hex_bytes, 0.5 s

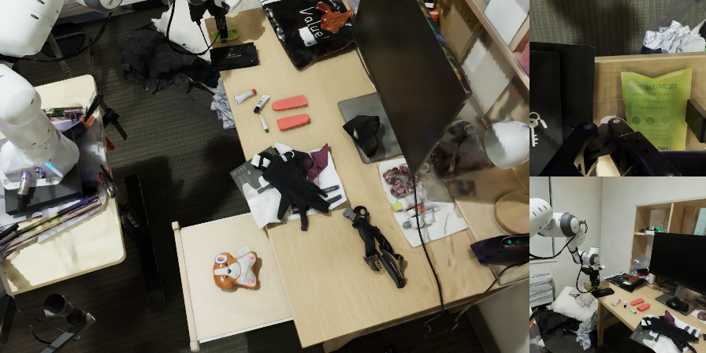R -171 1191 1197, -1 100 0, -24 0 97, 58. Camera 1202, -1 89 45, 100 1 0

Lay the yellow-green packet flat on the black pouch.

7C84DC70E7FD7E88917EF
